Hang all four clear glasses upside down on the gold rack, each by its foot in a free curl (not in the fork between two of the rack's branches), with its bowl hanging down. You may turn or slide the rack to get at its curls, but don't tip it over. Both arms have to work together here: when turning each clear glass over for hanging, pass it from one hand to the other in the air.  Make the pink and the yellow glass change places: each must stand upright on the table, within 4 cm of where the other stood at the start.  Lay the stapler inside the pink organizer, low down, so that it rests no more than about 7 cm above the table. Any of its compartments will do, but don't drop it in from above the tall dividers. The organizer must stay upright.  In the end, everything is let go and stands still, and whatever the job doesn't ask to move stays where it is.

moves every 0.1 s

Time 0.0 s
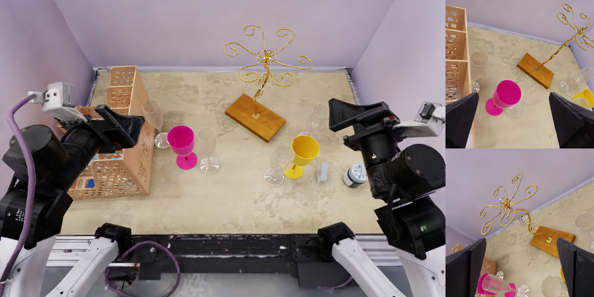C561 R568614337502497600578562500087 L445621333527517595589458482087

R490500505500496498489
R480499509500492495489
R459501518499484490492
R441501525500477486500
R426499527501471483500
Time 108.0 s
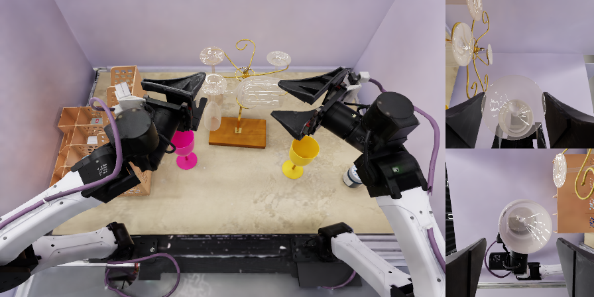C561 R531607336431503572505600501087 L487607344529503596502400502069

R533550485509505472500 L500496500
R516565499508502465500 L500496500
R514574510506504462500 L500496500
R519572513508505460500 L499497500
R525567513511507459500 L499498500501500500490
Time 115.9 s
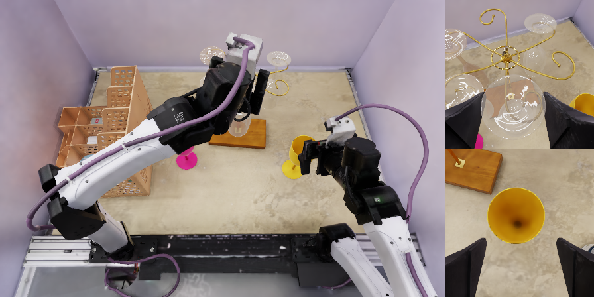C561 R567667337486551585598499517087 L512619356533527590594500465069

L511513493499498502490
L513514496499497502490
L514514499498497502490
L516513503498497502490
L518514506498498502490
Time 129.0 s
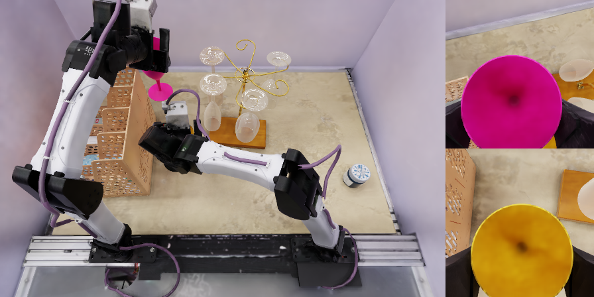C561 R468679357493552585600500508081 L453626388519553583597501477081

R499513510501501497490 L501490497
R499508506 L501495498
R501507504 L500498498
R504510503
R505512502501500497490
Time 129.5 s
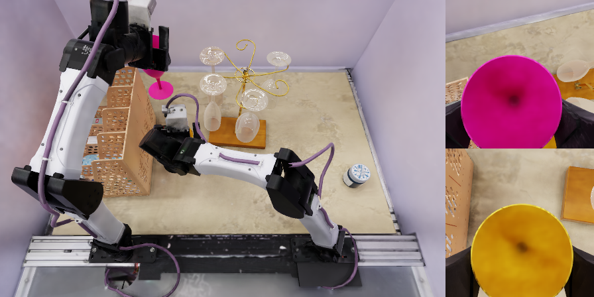C561 R466684358493551586600500508081 L453625387521552583597500476081

R505507503501500497490
R504503503501500497490
R505503502500500496490
R506503501499500496490
R506503501499500496490
R506503501499500496490
R506503501499500496490
R506503501499500496490
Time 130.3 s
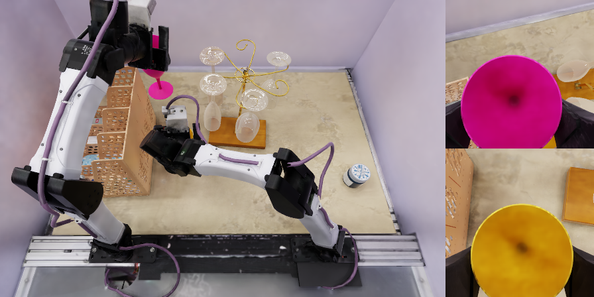C561 R466685359493550586600500508082 L453625387520552583597500476081

R505503501499500496490
R505503500499500497490
R504503499499500497490
R504503499499500497490 L500502501
R504503499499500497490 L500502501
R504503499499500497490 L500502501
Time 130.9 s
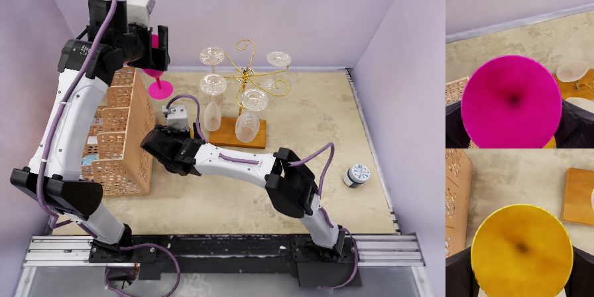C561 R467685359493550586600500508081 L453624387521551583597500476081

R503503499 L500502501
R503503499 L500502501
R502503499 L500502501
R501503499 L501502501
R501502499
R501502499 L500502501
R501502499
R501502500
R501502499
R501502500
R501502499
R501502500
R501502499
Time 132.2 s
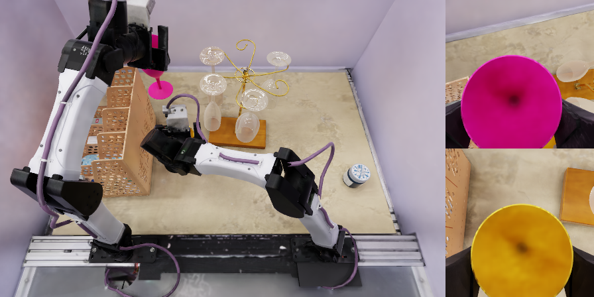C561 R467685359494551586600499508081 L453624387520551583597500476081

R501502499500500499514
R500502500500500499507
R500502500500500499506
R495495502502500504500
R492485503504501508500
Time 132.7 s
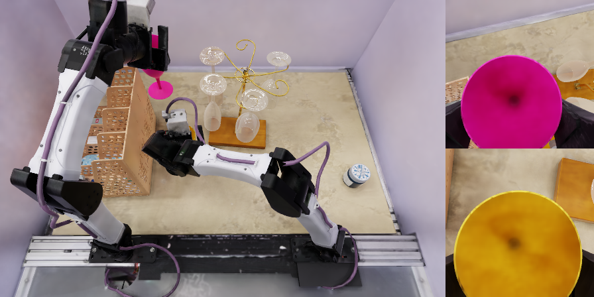C561 R470690358498554584599490509087 L453624387520551583597500476081

R491482504504501509500
R491481504504501509500
R493482503503501508500
R496476496503501506500
R498469489502501505500
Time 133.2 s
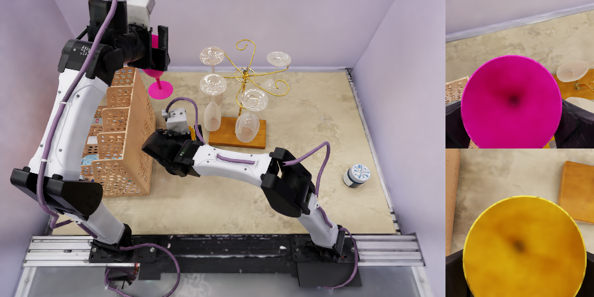C561 R469688359496552585599494508087 L453624387520551583597500476081

R500463483502501504500
R502460479501501503500
R501460474
R502462472
R507463472
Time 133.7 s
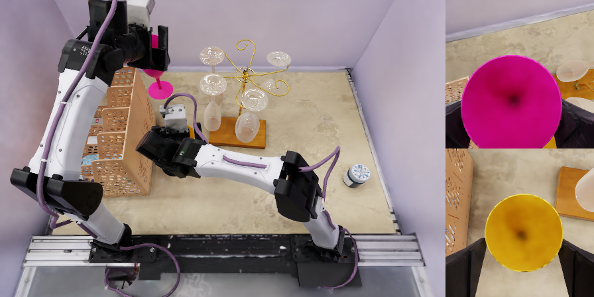C561 R468677353494551586600498508087 L453624387520551583597500476081

R511462472
R529456472498500498500
R545450471497499498500
R564447473496499498500
R574450473495498497500 L500501500
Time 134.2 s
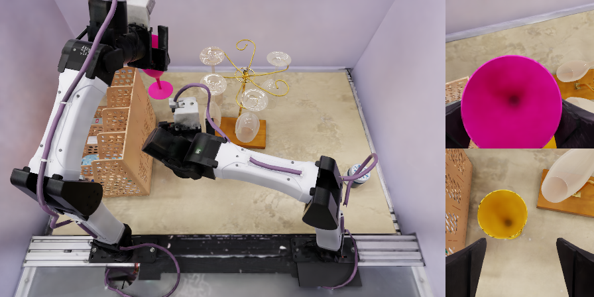C561 R480658344493551586600499509087 L453624387520552583597500476081

R578461476493497496500 L509500484500502502490
R578472478491496495500 L519498468499504502490
R580482485490496493500 L531493445499507503490
R580486488489495492500 L539483426501510502490
R579487490489494492500 L539483414502512502490
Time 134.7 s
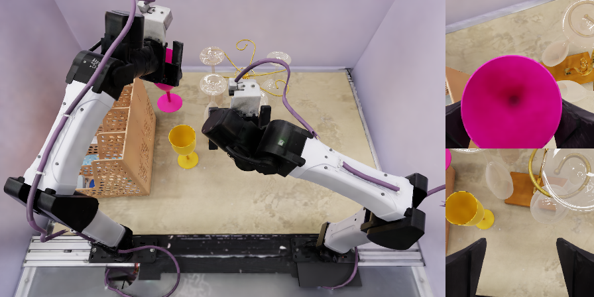C561 R511640340491553584600504508087 L464626374527554580594502467081

R578488491489494493500 L535490413501511502490
R577490493490493493500 L536503420499512503490
R575492494490493494500 L541513427497512504490
R573493493491492494500 L548521437496513505490
R569493493491491495500 L553524445497513504490
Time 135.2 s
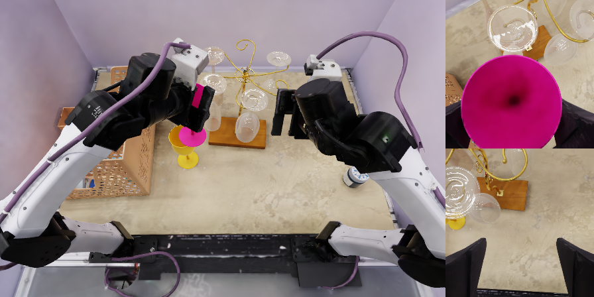C561 R546629340495555583600506502087 L485627344544555571583504445081

R563493490493491495500 L557524454498512503490
R556491490494490496500 L561522461500512502490
R547487488497489497500 L569520470501511500490
R541484489499489498500 L574523476501511499490
R532485489500488498500 L576526484501510498490
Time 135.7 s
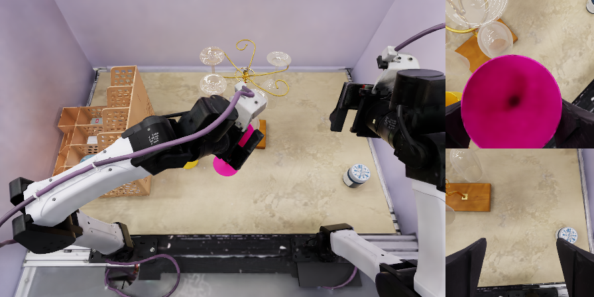C561 R577622337505555583600502492087 L512639328556559558569506428081

R525486490501488498500 L577525489502509497490
R515489493501487498500 L578524497502509496490
R509490494502487499500 L580521502502510494490
R502492497502487500500 L580516512502510491490
R499494499502489501500 L580511518503512488490
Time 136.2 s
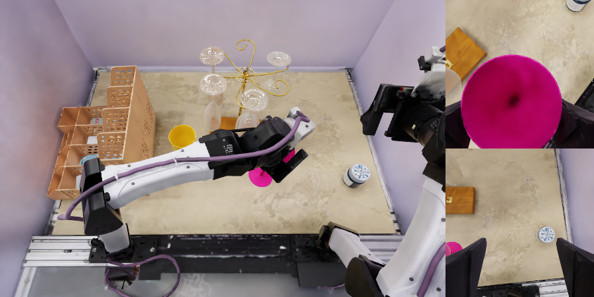C561 R590617333509552585600498491087 L540658329560563550560505420081

R494496502501489501500 L575511526503513487490
R492497503501490502500 L571514532504513488490
R491497504500491502500 L559515539504511488490
R491498504500492502500 L550515540504510489490
R491498504500493503500 L537513531504509490490
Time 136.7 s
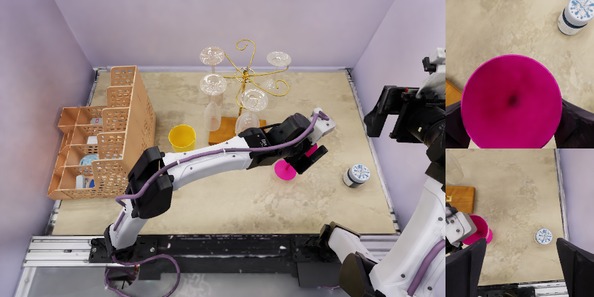C561 R590616332507551586600497494087 L560676342569559543552501415081

R491500505499493503500 L531508523505509490490
R492500505499494503500 L523503512505507491490
R492500505499494503500 L519501506505506492490
R493499504500494503500 L513502502504505494490
R494500503500496502500 L508508500503504496490
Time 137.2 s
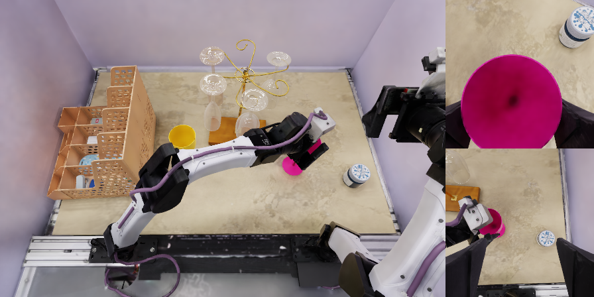C561 R588615332502550587600498498087 L566681347575553541548499412081

R497502503499497502500 L505512499502503499490
R499502502 L503513500
L503508500
L503503500
L502501500
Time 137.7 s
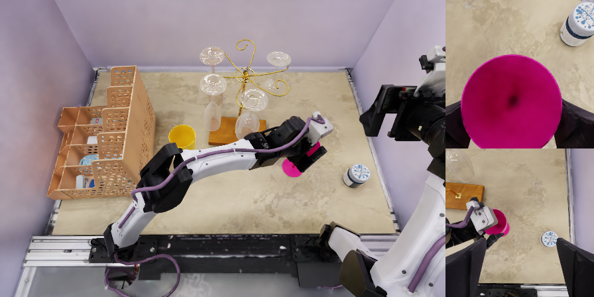C561 R588616333499551586600500501087 L567684347575552540548499412081

L502501499
L502501499
L502501499
L501501499
hold
hold
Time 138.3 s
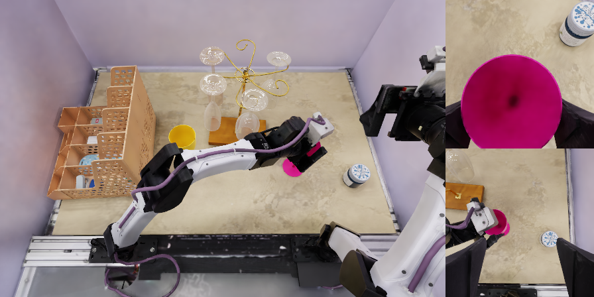C561 R588616333499551586600500501087 L567684347576551540546500411081

hold
L500502500
L500504500
L500504500
L500504499
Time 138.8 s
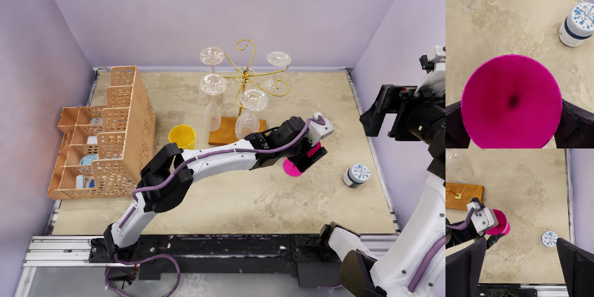C561 R588616333499551586600500501087 L567684347576551540546500411081

L499504499499500500514
L499504499499500501506
L499504499499500501506
L499503499
L499502499
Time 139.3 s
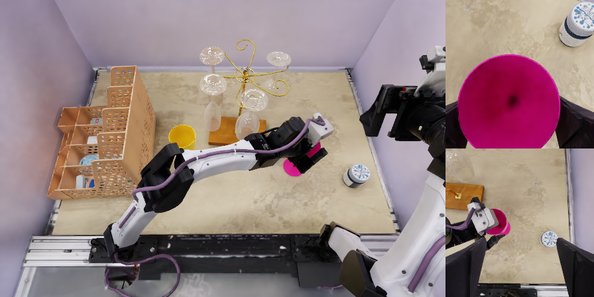C561 R588616333500551586600500501087 L568685347576551540546500411086

L499502499
L498502499
L498502499
L493494497
L489487494
L484478492
L480465490
L480449490501499497500
L480439491502499495500
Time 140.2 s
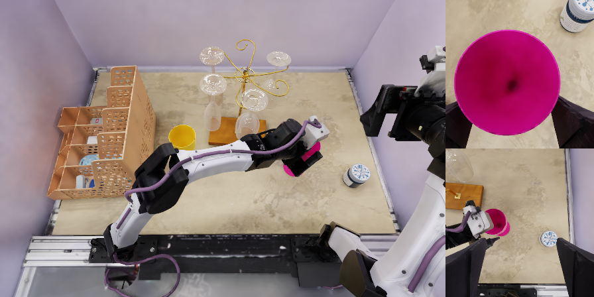C561 R588616333500551586600500500087 L562684344574555538546500411086

L483440489502499495500
L484448485502499496500
L487461477
L490469469
L485470466
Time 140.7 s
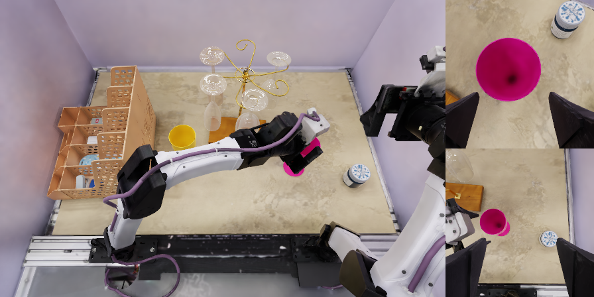C561 R588616333500551586600500500087 L559672340576552539545501411086

L479466464
L476465473
L477463483501497497500
L485469491501496497500
L490480493500497498500
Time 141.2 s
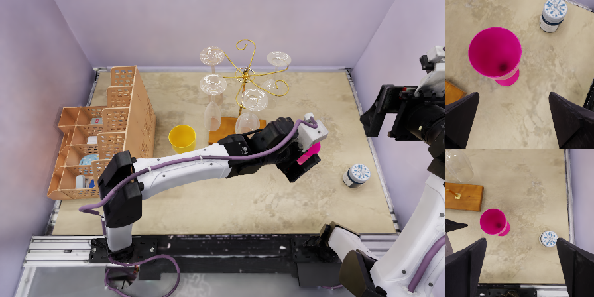C561 R588616333500551586600500500087 L553665332577552538544501410086

L493488494
L494489494
L495488494
L495487495
L495487495
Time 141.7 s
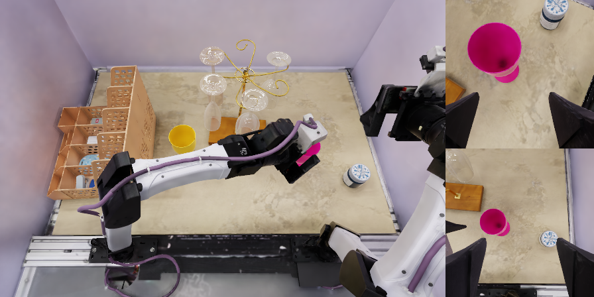C561 R588616333500551586600500500087 L552665331576553539545500411086

L497487497
L498490499
L500497501
L501503501
L501504500
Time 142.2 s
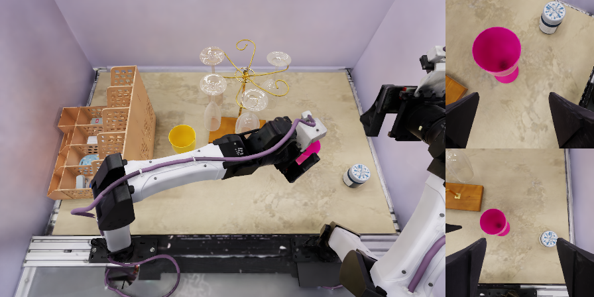C561 R588616333500551586600500500087 L551662331576551540546500411086

L501503500
L501503500
L501503500
L501503500
L501503500
L501503500
L501503500
L501503500
L501503500
L501503500
L501503500
L501503500
L501503500
L501503500
L501502500
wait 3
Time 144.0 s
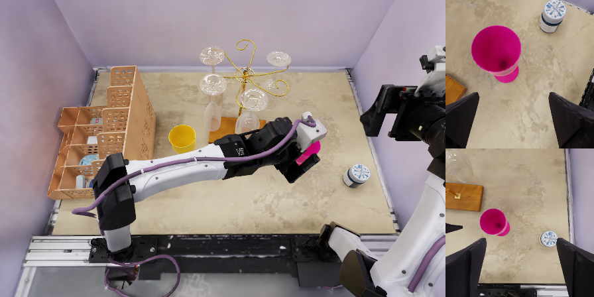C561 R588616333500551586600500500087 L552662331576551540546500411086

hold
hold
hold
hold
hold
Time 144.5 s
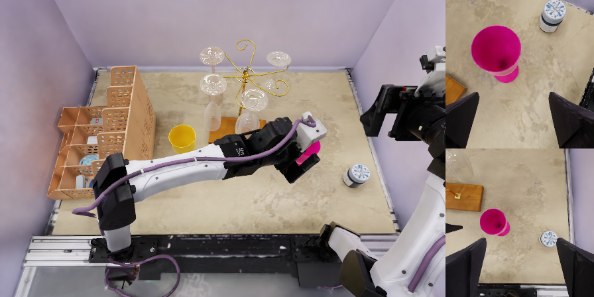C561 R588616333500551586600500500087 L552662331576551540546500411086

done
